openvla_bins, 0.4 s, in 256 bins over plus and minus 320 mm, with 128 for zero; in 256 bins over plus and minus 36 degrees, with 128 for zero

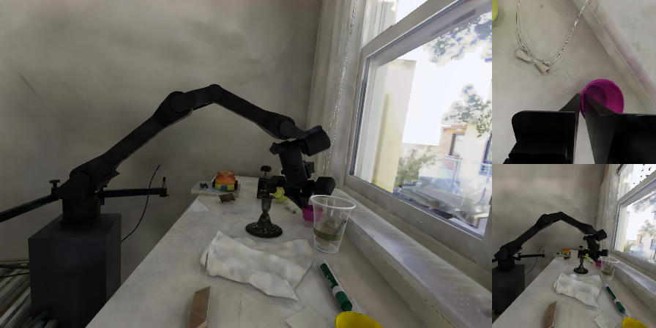R 166 123 689, 31 87 38, 79 -1 -62, 3. Camera 248, 8 -99 -14

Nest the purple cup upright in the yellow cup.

125 119 130 128 128 128 0
